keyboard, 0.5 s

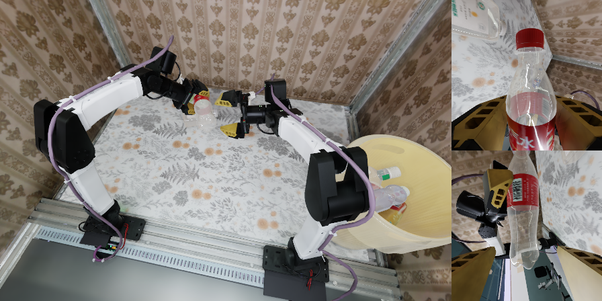R -14 502 451, -97 20 12, 16 95 -25, 93. L -84 532 546, 73 65 23, 57 -75 33, 58. Camera 751, 0 84 54, 100 0 0

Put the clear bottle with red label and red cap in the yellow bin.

R> a55 f7 w7 L> d1 r1 x41
